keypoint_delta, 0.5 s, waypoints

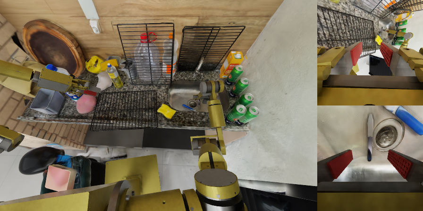R 315 862 503, 3 94 33, -100 0 9, 77. L -317 497 339, 67 73 16, 74 -67 -5, 42. Base. Camera 916, -2 88 47, 100 2 0

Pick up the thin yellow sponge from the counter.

R500462501507501499495501500 L500500500504496499497502500 B500500500
